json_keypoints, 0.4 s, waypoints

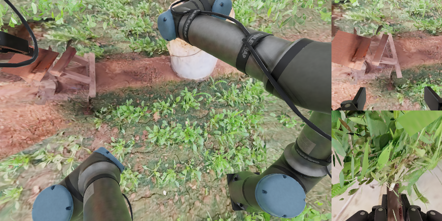R 671 -240 182, 16 -51 -85, 91 41 -7, 24. L 372 381 424, 47 -2 -88, -2 -100 1, 88. Camera 63 18 752, 39 -4 -92, -5 -100 2
{"right": {"points": [651.2, -179.5, 283.2, 651.1, -249.5, 183.3, 690.7, -231.5, 180.1]}, "left": {"points": [315.8, 382.9, 529.8, 370.9, 327.2, 424.2, 372.6, 434.8, 423.1]}}

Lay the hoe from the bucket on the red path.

{"right": {"points": [642.4, -168.9, 417.9, 652.8, -234.2, 317.3, 671.2, -225.8, 315.8]}}
